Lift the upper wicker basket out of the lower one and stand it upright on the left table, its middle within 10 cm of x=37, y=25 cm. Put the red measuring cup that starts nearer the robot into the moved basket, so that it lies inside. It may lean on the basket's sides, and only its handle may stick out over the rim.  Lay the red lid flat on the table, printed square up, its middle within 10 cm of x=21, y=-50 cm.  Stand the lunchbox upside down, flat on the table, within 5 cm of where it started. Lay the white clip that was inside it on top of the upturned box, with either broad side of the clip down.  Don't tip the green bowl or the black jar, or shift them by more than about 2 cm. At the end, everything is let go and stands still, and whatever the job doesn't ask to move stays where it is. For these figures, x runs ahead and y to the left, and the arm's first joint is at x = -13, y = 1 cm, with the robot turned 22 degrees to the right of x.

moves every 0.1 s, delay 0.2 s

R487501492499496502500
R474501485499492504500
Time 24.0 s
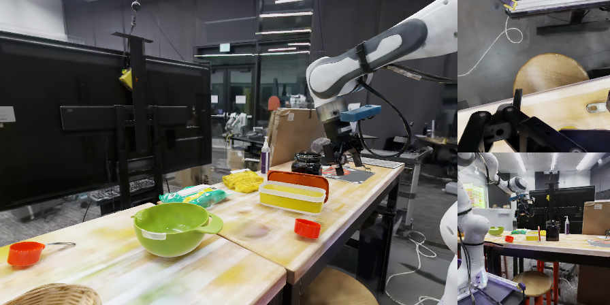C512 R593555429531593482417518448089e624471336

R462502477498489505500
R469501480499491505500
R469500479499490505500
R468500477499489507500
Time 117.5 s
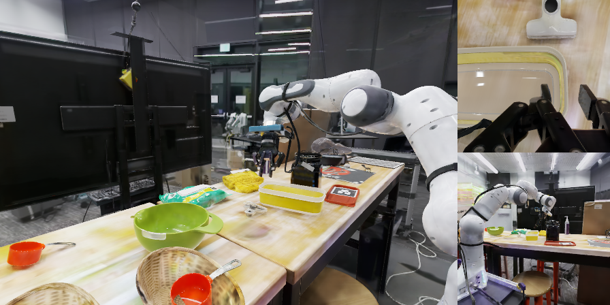C512 R535572483482583448413512548037e598506412

R497501502
R498502501
R499501501
hold
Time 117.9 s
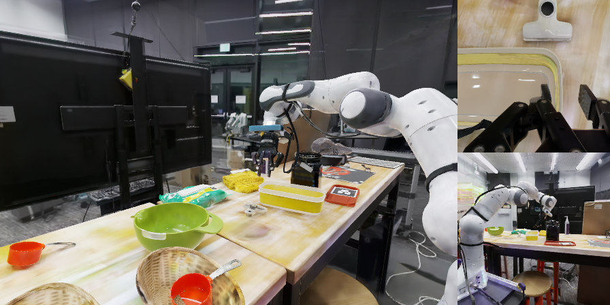C512 R533572484479582447413509548037e597508413

hold
hold
hold
hold
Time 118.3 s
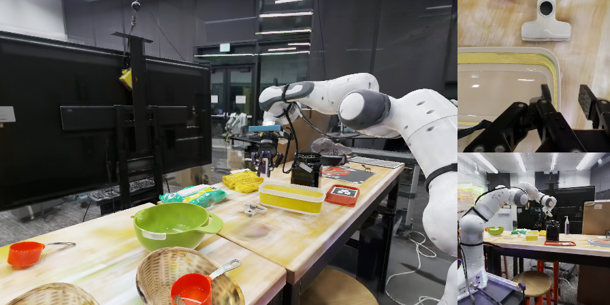C512 R533572484480582447412509547037e597509413

hold
R502503502
R503507505
R501515501
R498521497
R497519496
R495520494
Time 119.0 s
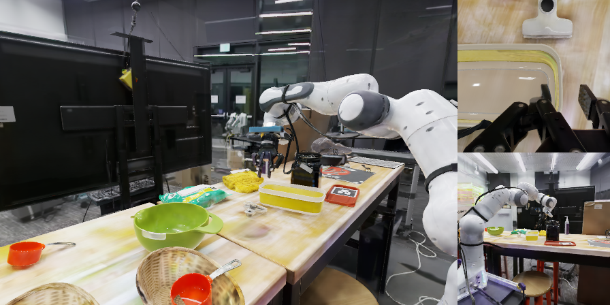C512 R534574484480582446413510547037e597509414

R495519494
R495517493
R496515492
R497511492
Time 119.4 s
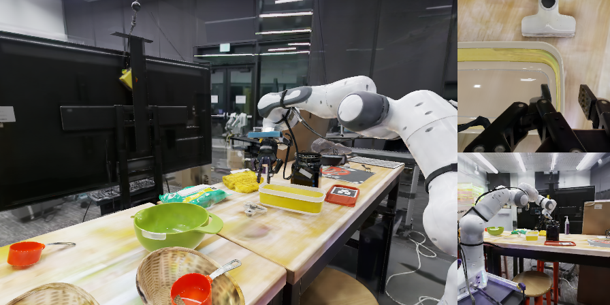C512 R533579483480581445412511547037e597509414

R498508492503501501500
R499506492503501500500
R499505492503501500500
R500505493
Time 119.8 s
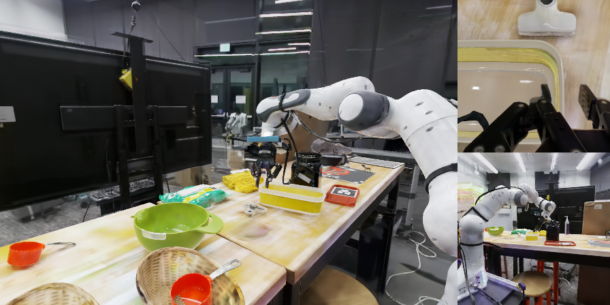C512 R531583481480581445412510547037e597509414

R500504494
R500503495
R500502495
R500501496
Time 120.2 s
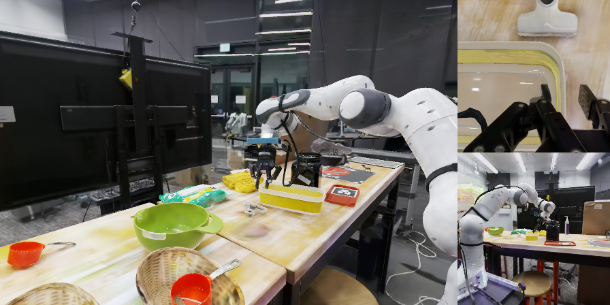C512 R531584480480581445412510547037e597508413

R500501496
R500501497503501501463
R501501497503501501463
R502501495501500500466
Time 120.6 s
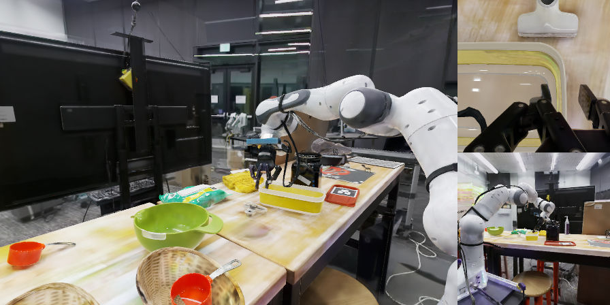C512 R531585480480581445412510547035e597507412

R503502494500500500476
R502504494499500500485
R501505496499500500494
R501505497
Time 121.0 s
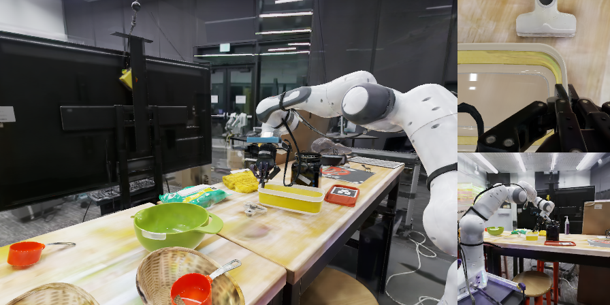C512 R531583480479583448413508548005e598504411

R500505498
R500505499
R500505499
R500505499
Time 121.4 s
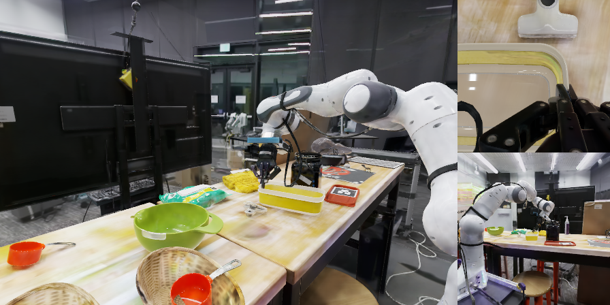C512 R531583479479583448413508548003e598503410

R500505499
R500505499
R500505499
R500505499
R500505499
R500505499
R500505499
R500505499
R500505499
R500505499
R500498499
R500492499
R500488499504500496497
R500484498509500493497
R499483497516500489497
R500482496521500486497
R501483493524501483497
R503485492525501482497
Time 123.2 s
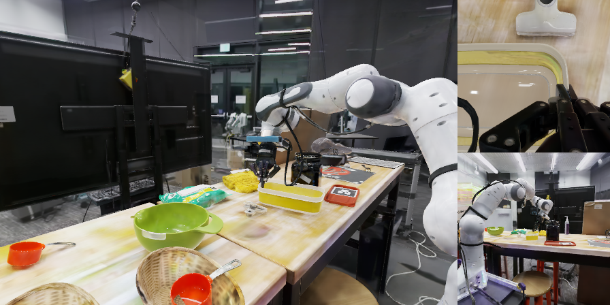C512 R531582480482587455413507548003e598499406

R505487492525502482497
R505489494525502483497
R505491495525502484497
R505492497525503484497
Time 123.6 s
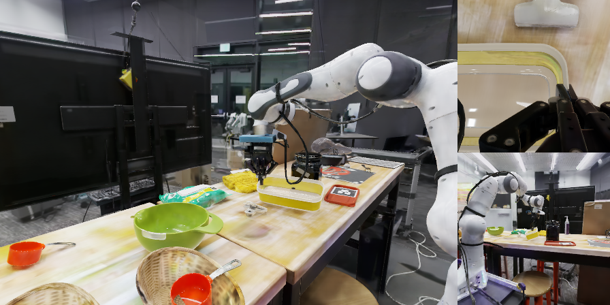C512 R530579478496597477413508549003e596488394

R503493498525503485497
R502493499526502485497
R500493500526502486497
R499493501526502486497
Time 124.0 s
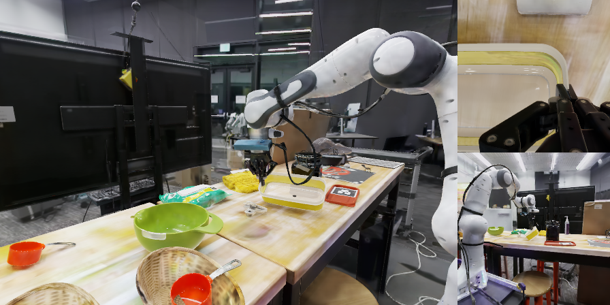C512 R532580477512599504415509551003e595481383

R499494502527502486497
R498494504527502487497
R496495505527501487497
R496496506527501488497
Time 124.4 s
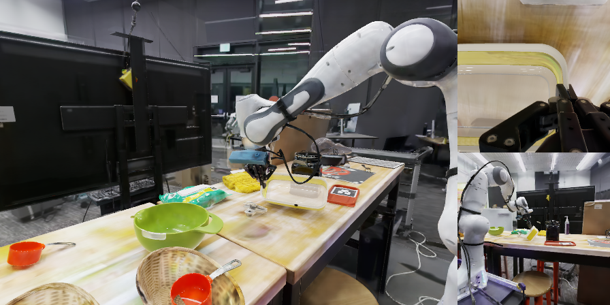C512 R533581476527592527416509553003e594479377

R495498508527501488497
R495499509526501489497
R494497510520502492497
R495498510517502493497
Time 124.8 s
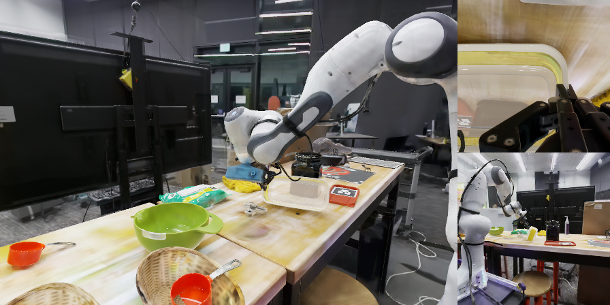C512 R534582475537581546416507554003e593478374

R495499512515503494497
R494499513514503494497
R492500513511503496497
R491501513509503497497
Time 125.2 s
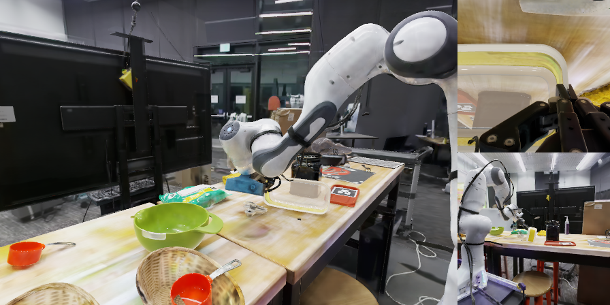C512 R534584474541571557416505554003e591478373

R491500514507502498497
R491499514506502499497
R491498514506502499497
R491498513506503500497
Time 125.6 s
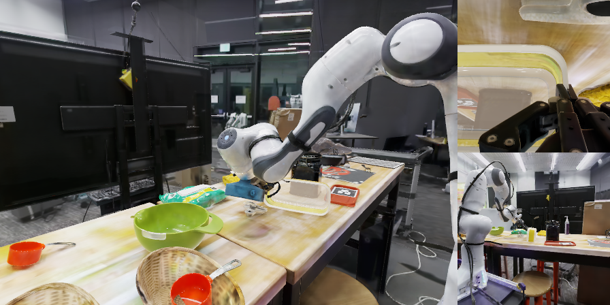C512 R535585474543567560416505555003e590479374

R490498513505502500497
R490498513505502499497
R490498513505502499497
R490498512504502500497
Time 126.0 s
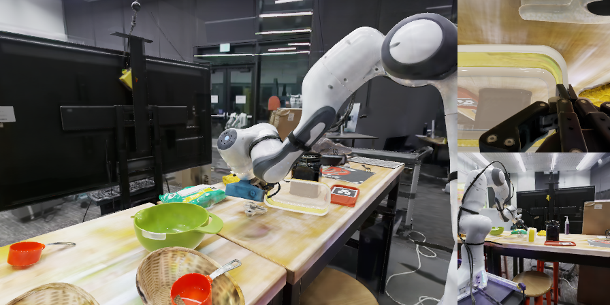C512 R535585474544566561416505555003e590479374

R490498511503502500497
R490498510
R490498509
R491498508
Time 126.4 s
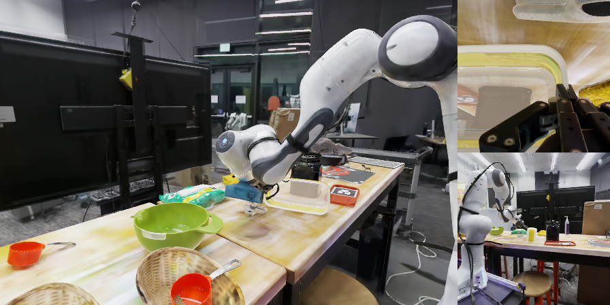C512 R535585476545564562417504556003e588480375

R493498505
R495498502
R497498501
R498498500500500501532
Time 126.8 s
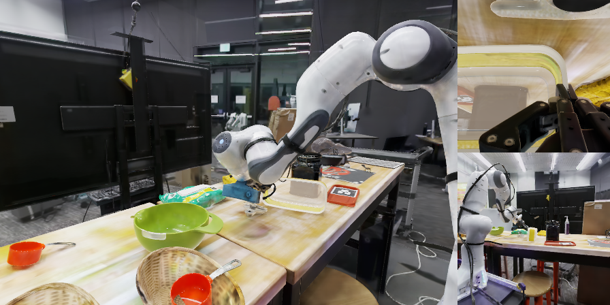C512 R533585477546563562418503557003e587481376

R498498499500499501532
R498498499500499501530
R498496500500499501521
R499495500501499501512
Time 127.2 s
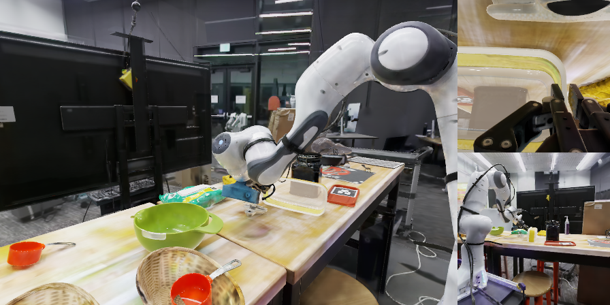C512 R533585477546563562418503557019e586481376

R499495500
R500496500
R500497499
R501497499
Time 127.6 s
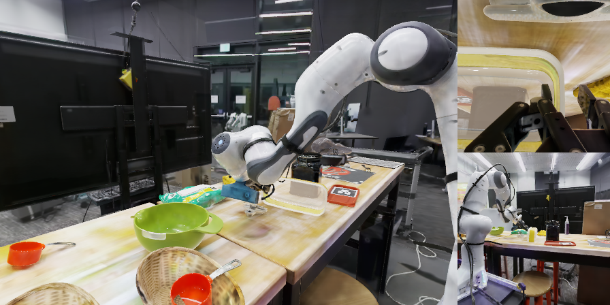C512 R532585478546563563418503557035e586481376

R502497499
R502498499
R502499498
R503501498
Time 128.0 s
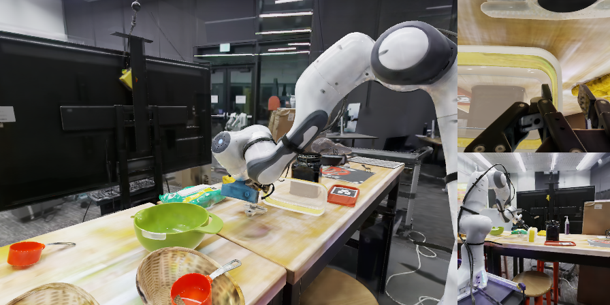C512 R532584478545563563418502557035e586481376

R503502498
R502501498
R502501499
hold
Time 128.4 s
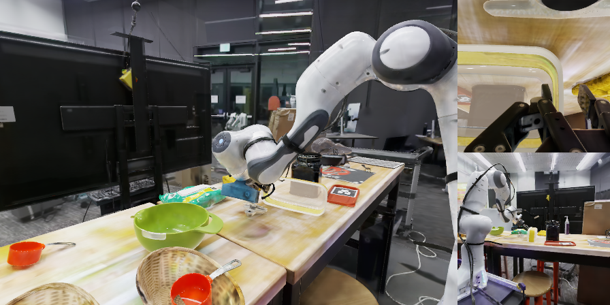C512 R532584478545563563417502556035e587481376

hold
hold
hold
hold
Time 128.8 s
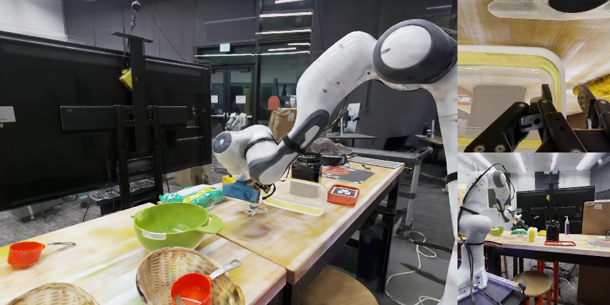C512 R532584477545563563417502556035e587481375

R493491492
R487482483
R484475477498498500500
R485471472496497499500
R494471476492492497505
R503473482488487495505
R509475488485483495507
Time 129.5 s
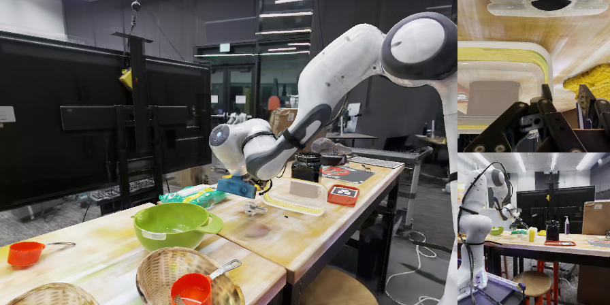C512 R527578473541564565415500553036e589479372

R510478492483480496500
R512479494483478497507
R512480494483477497500
R512482494483477497507
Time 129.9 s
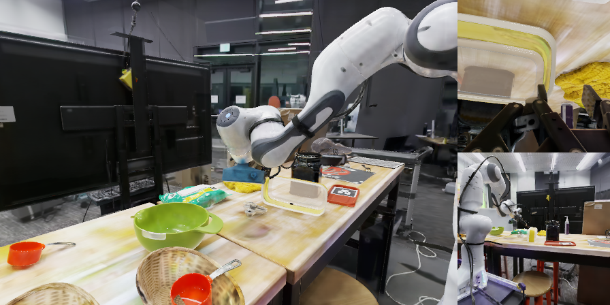C512 R527570471532570563408508538044e595475366

R512484494483477497500
R513488494483476497508
R514491495484476497500
R516495495484476498507
